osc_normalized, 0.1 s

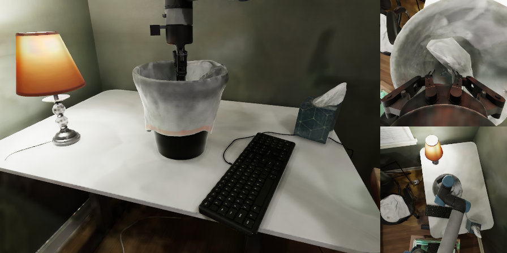R 676 -81 243, -5 6 -100, 59 -80 -8, 48. Camera 317 502 433, 44 -78 -44, -87 -49 0

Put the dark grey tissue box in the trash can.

[-0.012, -0.002, 0.208, -0.005, -0.006, 0.000, -0.13]
